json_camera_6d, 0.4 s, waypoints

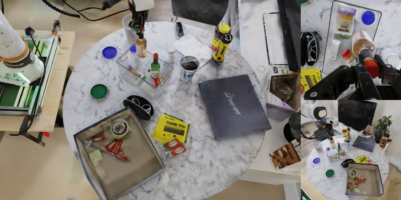R -43 -297 899, 0 46 89, 44 -80 41, 23. Camera 974, 0 -45 -89
{"arm": {"position": [-0.043, -0.297, 0.899], "rotation": [-0.896, -0.393, 0.205, 0.443, -0.799, 0.407], "gripper": 0.023}}

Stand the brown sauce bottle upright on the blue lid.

{"arm": {"position": [-0.175, -0.381, 0.926], "rotation": [-0.896, -0.396, 0.202, 0.445, -0.800, 0.403], "gripper": 0.000}}
